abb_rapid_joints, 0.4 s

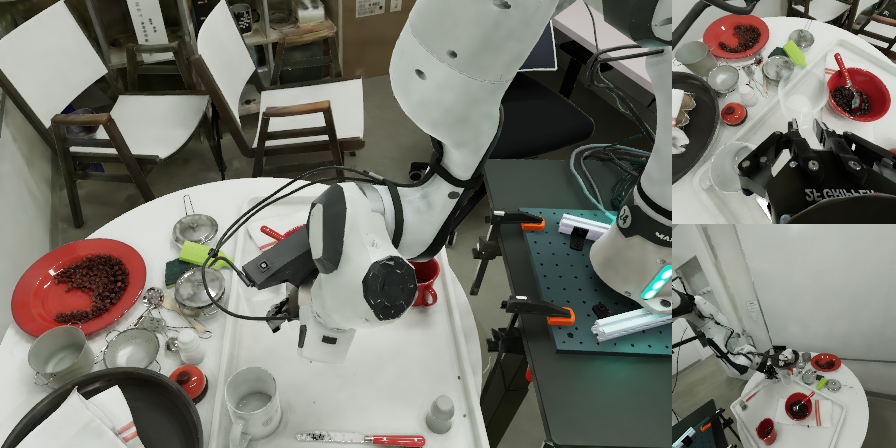R joints 25 40 -12 -121 -92 153 -31, 569 59 153, 45 -45 -77, -70 -71 1, 27. Camera 461 573 875, 3 -70 -71, -100 -5 0
MoveAbsJ [25.1,40.0,-12.2,-121.2,-92.0,152.7,-30.6], vmax, fine, tool0;
g_MoveTo 26.9;

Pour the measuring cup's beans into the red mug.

MoveAbsJ [24.8,47.5,-12.1,-116.1,-95.4,153.3,-25.1], vmax, fine, tool0;
g_MoveTo 0.4;
